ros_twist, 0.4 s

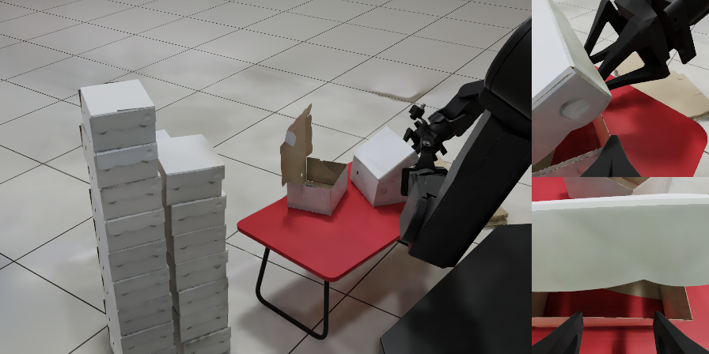R 473 -300 70, 43 71 -56, 85 -52 -1, 50. L 393 -235 76, 56 -76 -33, -81 -59 -1, 0. Camera -272 1057 871, 58 -65 -49, -75 -66 -1

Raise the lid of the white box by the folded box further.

right_twist: {linear: {x: 0.001, y: -0.001, z: -0.002}, angular: {x: 0.00, y: 0.00, z: 0.00}}
right_gripper: {position: 0.050}
left_twist: {linear: {x: 0.015, y: -0.005, z: 0.001}, angular: {x: -0.01, y: 0.00, z: 0.00}}
left_gripper: {position: 0.000}
